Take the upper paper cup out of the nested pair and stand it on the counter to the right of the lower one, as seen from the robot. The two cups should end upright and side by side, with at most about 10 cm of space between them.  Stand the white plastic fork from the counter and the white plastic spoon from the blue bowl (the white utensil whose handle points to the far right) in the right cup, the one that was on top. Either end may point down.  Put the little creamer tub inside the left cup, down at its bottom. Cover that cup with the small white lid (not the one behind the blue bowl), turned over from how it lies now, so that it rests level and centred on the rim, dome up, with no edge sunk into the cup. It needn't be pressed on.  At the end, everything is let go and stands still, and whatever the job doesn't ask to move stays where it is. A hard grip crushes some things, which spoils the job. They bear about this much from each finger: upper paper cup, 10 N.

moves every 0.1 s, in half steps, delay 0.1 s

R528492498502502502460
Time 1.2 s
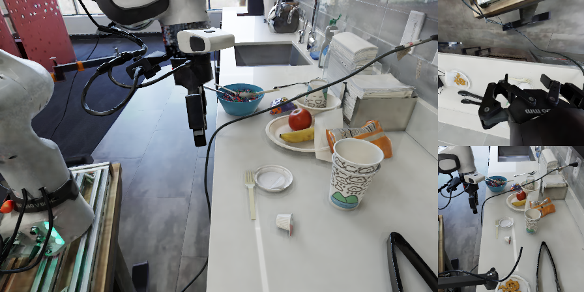C534 R489578367507598483497517598089e373471363

R558484496506506502460
R576478495506506502460
R596476491508508503460
R604476491510510505469
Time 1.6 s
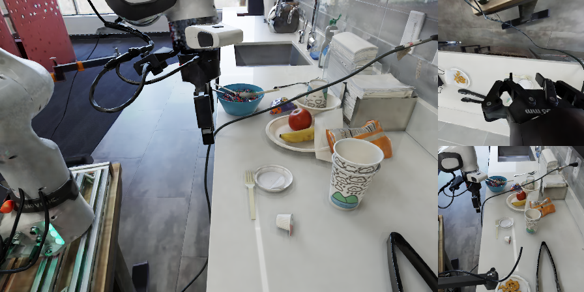C534 R494576367507598484498516599063e377470363

R601480489511510507478
R603478489511510507487
R601478489511508509500
R593476489511508509500
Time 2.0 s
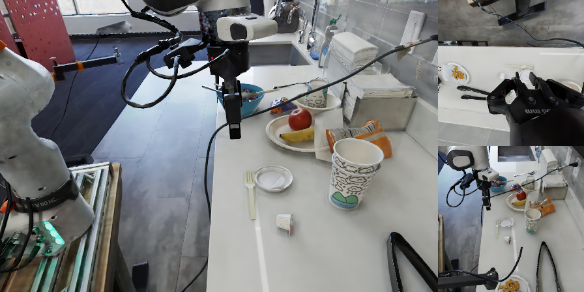C534 R509572366507599488503511599036e392468363

R595474489511506509500
R597472489511506509500
R592474491511506509500
R596476491511506509500
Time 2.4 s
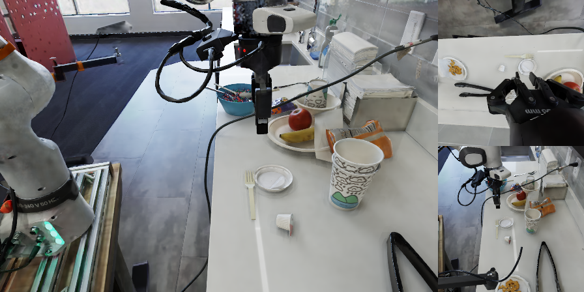C534 R521569365505600492507508599036e403468363

R600476491511506509500
R588480492509506507500
R591482489509504507500
R594484491509504507500
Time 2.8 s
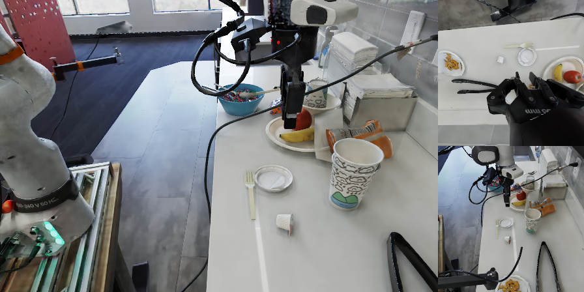C534 R535566364503600495511504599036e416470363

R588486492509504507500
R594492491509502507500
R596496491507502508500
R596500491506500506500
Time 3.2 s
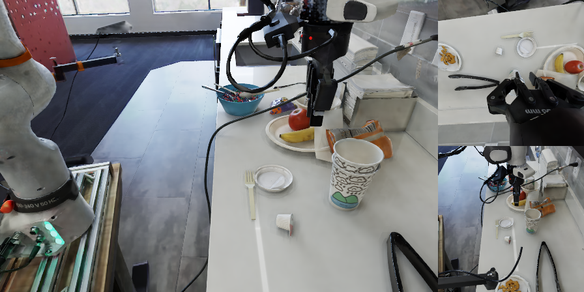C534 R545565363502600497513502599036e426472363

R580500492506500506500
R570502493504500506500
R560500494504500506500
R552498494
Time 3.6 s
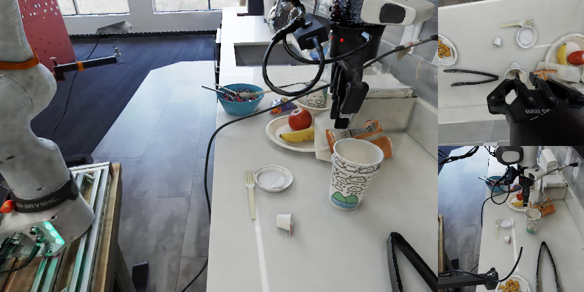C534 R556566362501600498514502599036e436477363

R544498495
R538498495
R532498496
R528498496
